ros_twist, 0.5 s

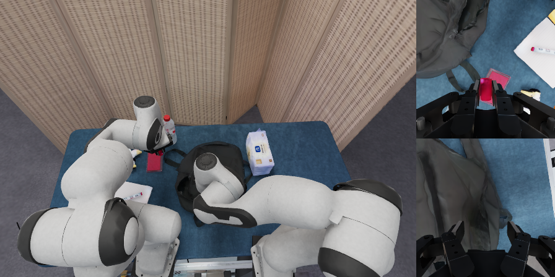R 155 42 157, -4 -5 -100, -99 14 3, 62. L 332 278 231, 0 0 -100, -57 82 0, 16. Camera -185 29 1160, 54 4 -84, 9 -100 1

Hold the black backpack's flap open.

right_twist: {linear: {x: 0.009, y: 0.012, z: -0.020}, angular: {x: 0.04, y: -0.03, z: 0.00}}
right_gripper: {position: 0.062}
left_twist: {linear: {x: 0.000, y: 0.000, z: 0.000}, angular: {x: 0.00, y: 0.00, z: 0.00}}
left_gripper: {position: 0.000}
